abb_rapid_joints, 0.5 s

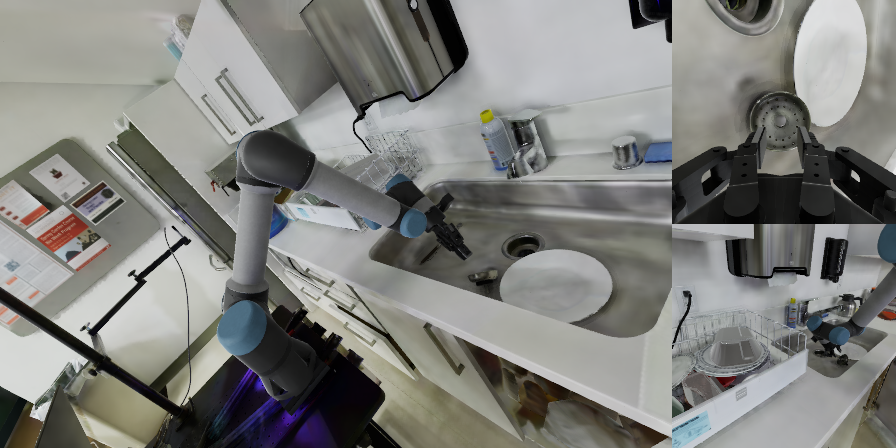R joints -191 -44 107 -148 -133 5, 551 -146 95, -20 -66 -73, -17 -71 68, 29. Camera 61 -732 751, 33 84 -43, 66 -53 -54
MoveAbsJ [-191.4,-44.4,106.9,-147.6,-133.1,4.8], vmax, fine, tool0;
g_MoveTo 29.4;

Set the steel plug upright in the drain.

MoveAbsJ [-192.8,-42.4,107.6,-151.5,-133.1,2.3], vmax, fine, tool0;
g_MoveTo 29.6;
